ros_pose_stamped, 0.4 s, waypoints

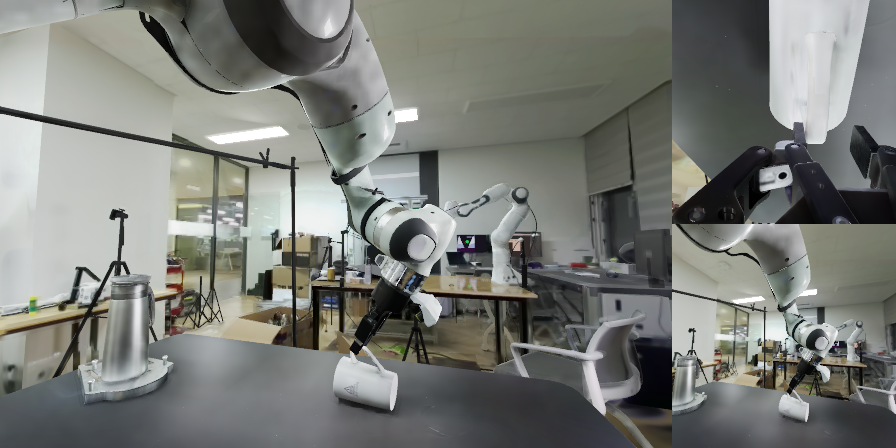R 685 -88 126, -1 53 -85, -100 3 3, 36. Camera 88 -305 353, 90 42 8, 42 -91 0
pose: {position: {x: 0.6851, y: -0.0877, z: 0.1261}, orientation: {x: -0.667, y: 0.693, z: 0.201, w: 0.189}}
gripper: {position: 0.0356}

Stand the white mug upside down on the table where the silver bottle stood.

pose: {position: {x: 0.6945, y: -0.0809, z: 0.1103}, orientation: {x: -0.642, y: 0.657, z: 0.279, w: 0.281}}
gripper: {position: 0.0348}
